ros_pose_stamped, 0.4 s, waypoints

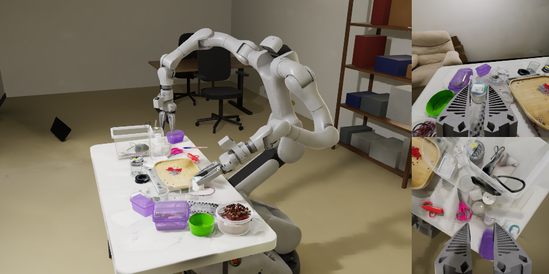R 446 -409 123, 1 1 -100, 55 -83 0, 69. L 501 334 147, 85 -14 -51, -16 -99 -1, 48. Camera 958 1691 856, -32 -88 -34, -94 34 0
right_pose: {position: {x: 0.4464, y: -0.4091, z: 0.1232}, orientation: {x: -0.958, y: -0.287, z: -0.008, w: 0.003}}
right_gripper: {position: 0.0688}
left_pose: {position: {x: 0.5007, y: 0.3340, z: 0.1469}, orientation: {x: 0.865, y: -0.073, z: 0.494, w: 0.037}}
left_gripper: {position: 0.0482}

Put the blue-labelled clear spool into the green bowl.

right_pose: {position: {x: 0.4555, y: -0.4857, z: 0.1101}, orientation: {x: -0.969, y: -0.247, z: -0.004, w: 0.002}}
right_gripper: {position: 0.0702}
left_pose: {position: {x: 0.5190, y: 0.4063, z: 0.1326}, orientation: {x: 0.867, y: -0.032, z: 0.497, w: 0.016}}
left_gripper: {position: 0.0410}
